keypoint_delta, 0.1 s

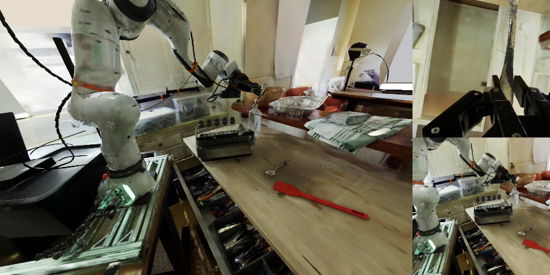R 224 98 606, 44 35 -83, 84 16 51, 19. Camera 451, -5 43 90, 99 11 0

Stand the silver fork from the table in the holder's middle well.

R451492494493502500463494476
